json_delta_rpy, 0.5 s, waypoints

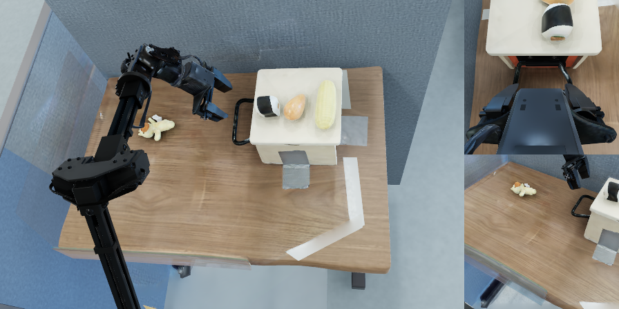R 430 -22 114, 3 -61 -79, -100 -3 -1, 55. Camera 12 -250 767, 42 26 -87, 15 -97 -21

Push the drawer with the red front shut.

{"done": true}
